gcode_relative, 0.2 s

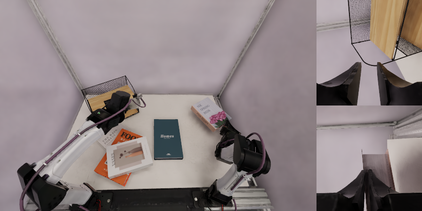R 395 -482 120, 78 -62 -6, -5 4 -100, 5. L 391 222 308, 86 24 -46, -39 -28 -88, 28. Camera -68 1 836, 64 -4 -77, -2 -100 3

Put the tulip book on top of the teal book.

T1 G91 G1 X14.8 Y13.1 Z2.9 A0.1 B-0.2 C4.9 S0.2
